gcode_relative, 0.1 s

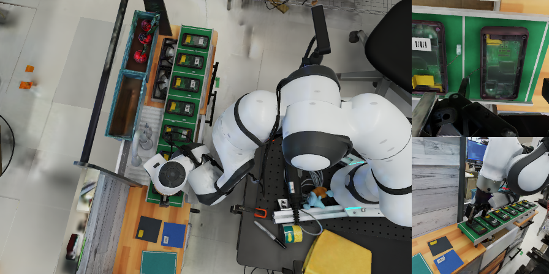R 619 115 111, 16 2 -99, -11 99 1, 87. Camera 455 201 1291, 5 -24 -97, -98 -19 0

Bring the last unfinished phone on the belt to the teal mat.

G4 P0
